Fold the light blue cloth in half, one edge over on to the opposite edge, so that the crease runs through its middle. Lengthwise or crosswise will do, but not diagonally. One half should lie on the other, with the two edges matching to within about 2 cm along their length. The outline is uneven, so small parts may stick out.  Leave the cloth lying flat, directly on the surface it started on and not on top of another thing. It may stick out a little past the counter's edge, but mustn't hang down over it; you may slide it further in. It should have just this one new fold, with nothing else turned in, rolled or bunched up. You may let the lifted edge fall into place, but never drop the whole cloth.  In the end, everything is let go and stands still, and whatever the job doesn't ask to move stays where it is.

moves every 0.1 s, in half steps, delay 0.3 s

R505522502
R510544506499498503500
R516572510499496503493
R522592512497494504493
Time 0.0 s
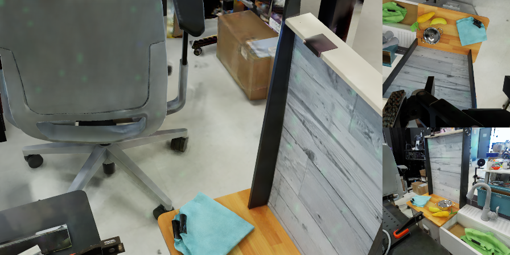C541 R489572394524597503448510585085e379509318

R524602512497494504495
R520578508498494501500
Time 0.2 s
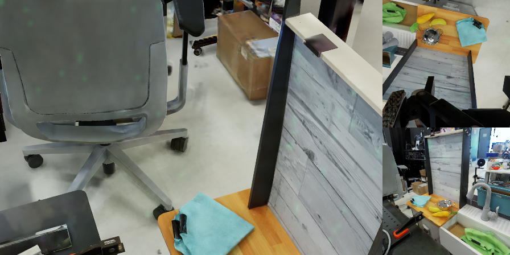C541 R489573394523597503448510585085e379509318

R520576508497492499500
R521576507497492499500
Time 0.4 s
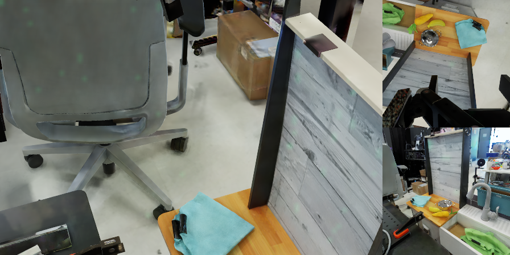C541 R490579395522598503447510585077e381509319

R521586507497492499500
R518568504497492499500
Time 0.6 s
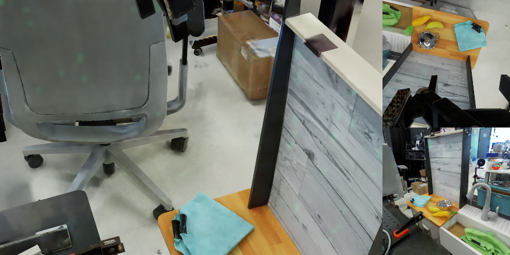C541 R491587396520598502447509584078e385508321

R521572505496492500491
R523576506495492498491
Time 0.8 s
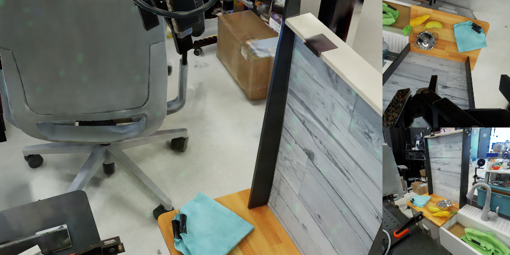C541 R493593397519598503445508583078e388508322

R526586507495492498494
R521570505497494499500
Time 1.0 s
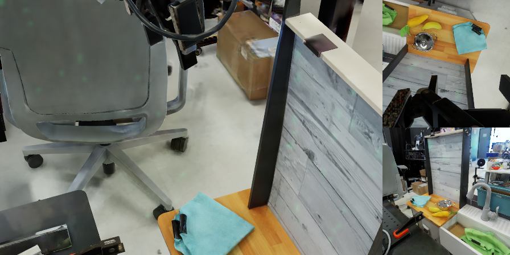C541 R494599398518598503444508583076e391507323

R522574504497494499495
R525578505497494499495
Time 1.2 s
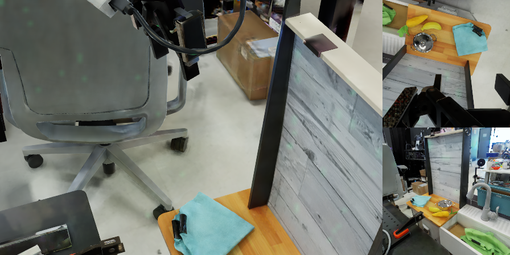C541 R495604399518598502443508582068e394507325

R527588504496494500500
R523570502496494500500
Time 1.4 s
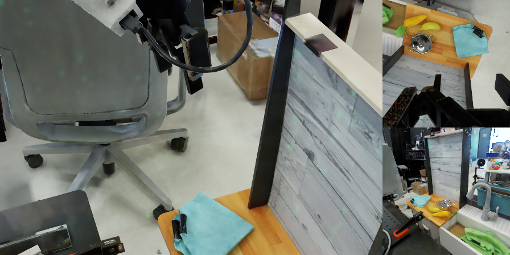C541 R496610400517599502442508581068e398507327

R524574503497494499500
R526576507497494499500
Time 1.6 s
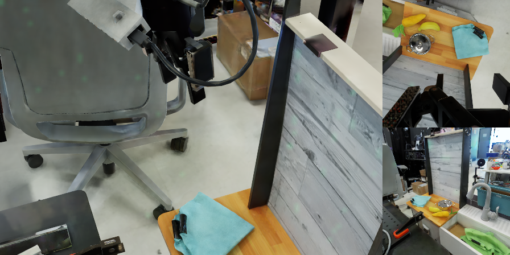C541 R497614400516599502441508580063e400507328

R527586509497494499500
R523568506
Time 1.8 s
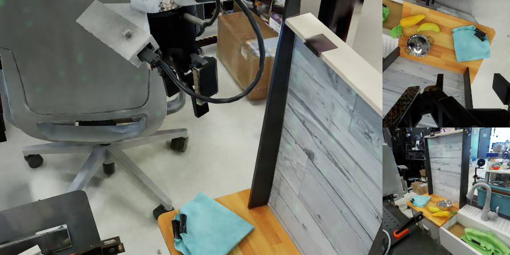C541 R499621401515599501440508579063e406508330

R524572508498498501492
R528576511498498501492
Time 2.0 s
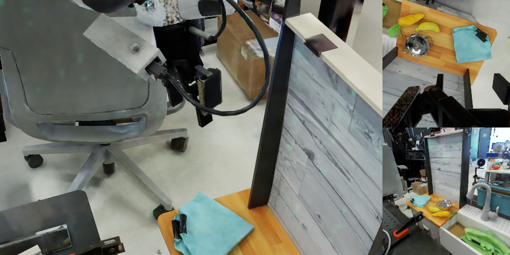C541 R500627401515599501438509578063e409509332

R531584513498496501494
R529566512
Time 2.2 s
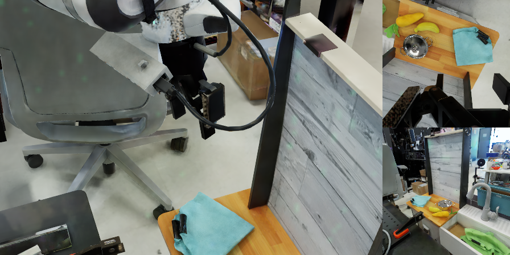C541 R501633402514599500437509577062e414510334

R531572513498498501495
R533576512498498501495
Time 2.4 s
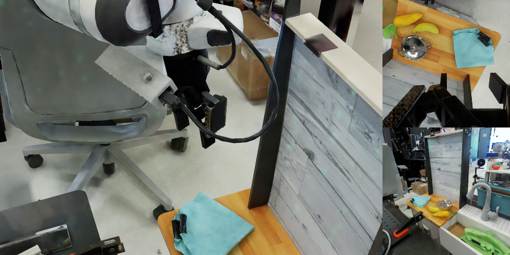C541 R502638402513599500436509576055e418511336

R536586513498498501500
R532568511
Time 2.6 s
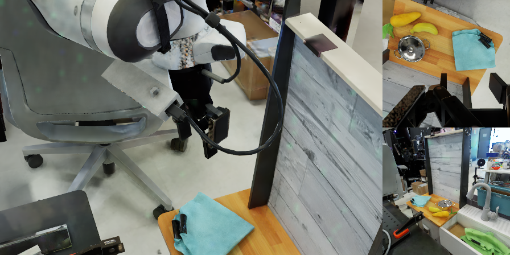C541 R502643403512599500435508576055e422513337

R533574512498498501500
R534578514497496499500
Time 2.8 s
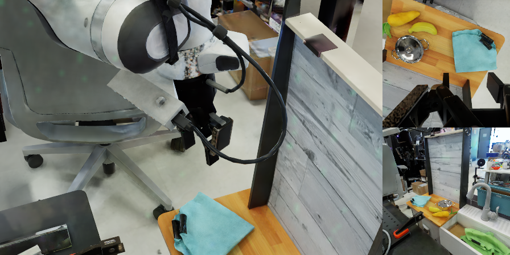C541 R504649403511599499434508575050e427515339

R535586516497496499500
R530570514
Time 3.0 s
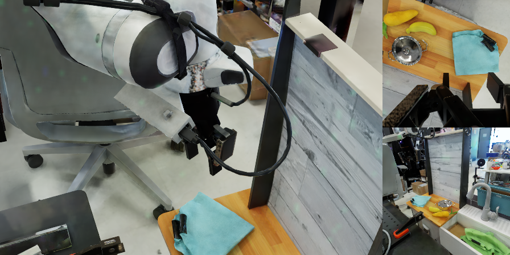C541 R505655404510599499434508574050e432518341

R529576517498498501491
R530578516498496501491
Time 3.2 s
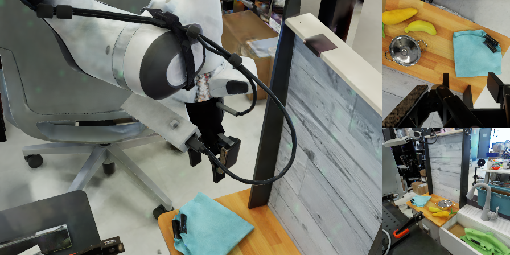C541 R507660404510599498433508573050e436520343

R533588517498496501494
R530570514
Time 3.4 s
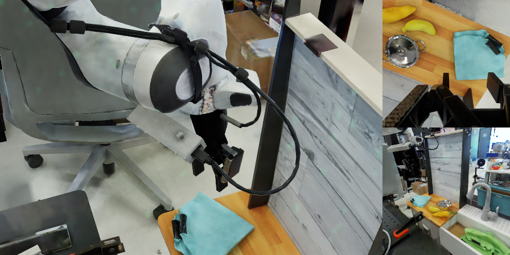C541 R508666405509600498432508573049e440524345

R532576515499496498496
R532580515499496498500
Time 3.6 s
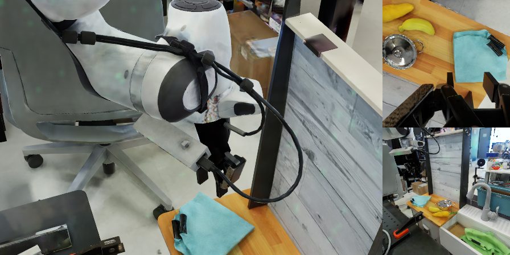C541 R509671406508600498431507572041e444527347

R535590516497494499500
R530572514
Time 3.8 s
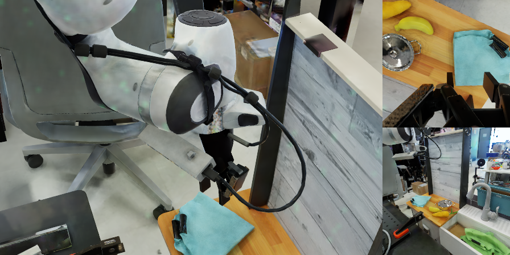C541 R510677407507600497430507571041e447531349

R530576514497496499495
R531572513497496499495
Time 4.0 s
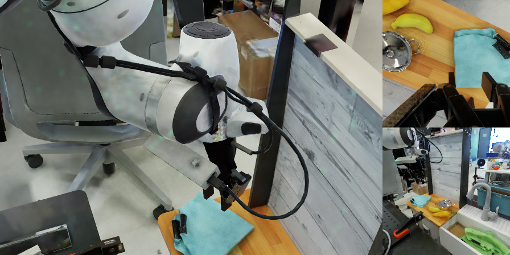C541 R512682407507600497430507571037e451535351

R531570513
R529564512499494498500
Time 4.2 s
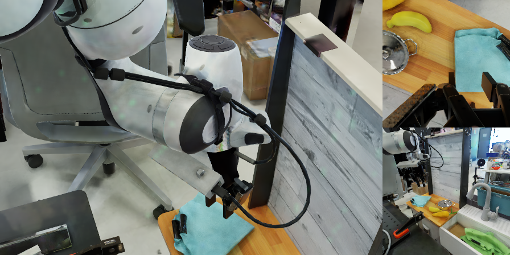C541 R513688408506600497429506570036e454539353

R526556512499494498500
R524546508499494498500
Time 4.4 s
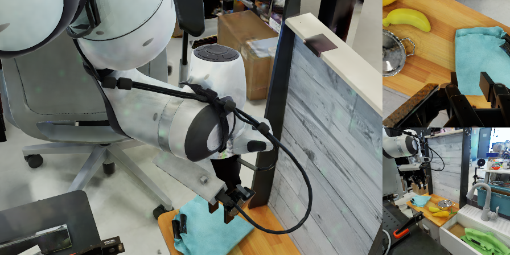C541 R514693409505600496429506570032e456543354

R523536506499494498500
R521528505498494496500
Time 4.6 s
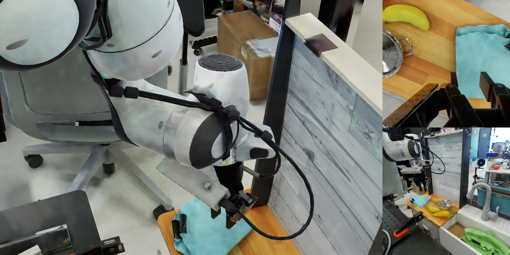C541 R515697409504600496429506570032e458547356

R518524504498494496500
R517522503498494496500
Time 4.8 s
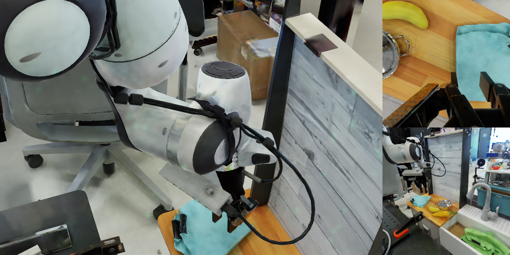C541 R516701410504600496428506569032e459550357

R515522504499494498500
R516522501
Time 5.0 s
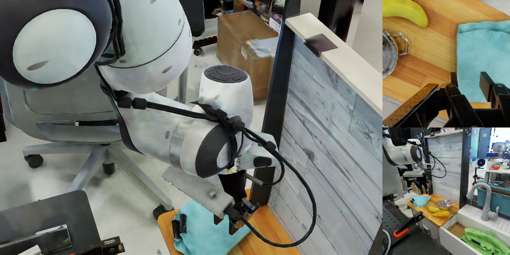C541 R516703410504600496428506569032e460552357

R513518500
R513512498
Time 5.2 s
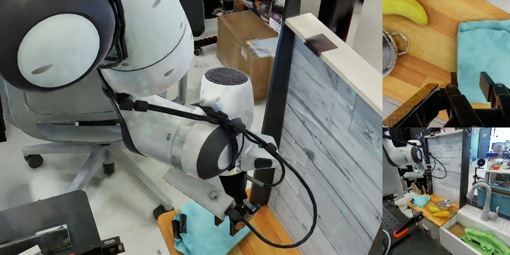C541 R517704411504600496428506569032e461553358

R511508499
R510504497
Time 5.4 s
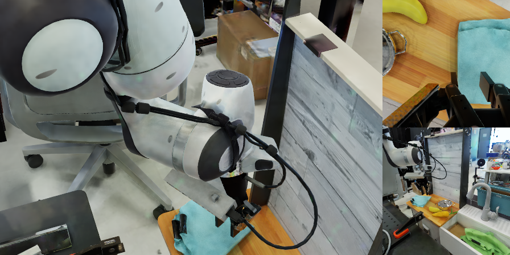C541 R517705411504600496427506568032e461554358

R510502497
R508502498
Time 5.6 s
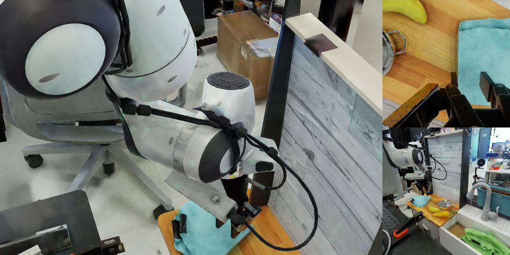C541 R517706411504600496427505568032e462555358

R505502497
hold
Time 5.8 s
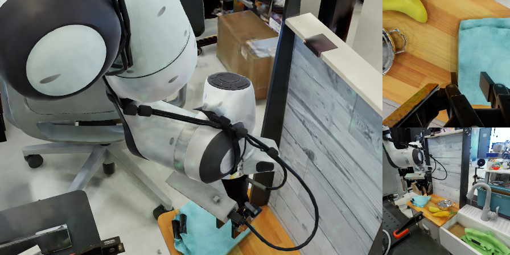C541 R518706411504600496427506568032e462555358

hold
hold
